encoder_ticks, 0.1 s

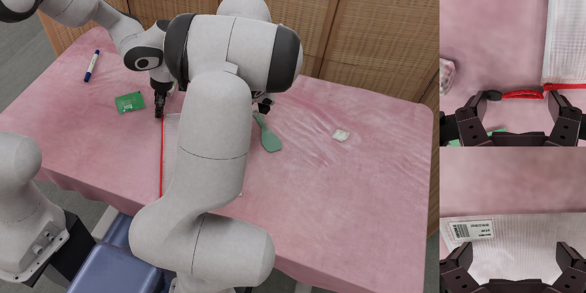R joints 8 29 2 -121 34 137 2, 519 -97 27, -18 38 -91, -91 -42 1, 85. L joints 18 32 -32 -122 39 135 -23, 513 146 18, -10 19 -98, -90 -43 1, 63. Camera -217 -372 943, 56 22 -80, 37 -93 0
2134,2376,2070,676,2439,3603,2068,85,2256,2414,1683,658,2487,3586,1789,63

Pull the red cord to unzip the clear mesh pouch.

2133,2374,2073,674,2443,3604,2066,85,2256,2414,1683,658,2487,3586,1789,51
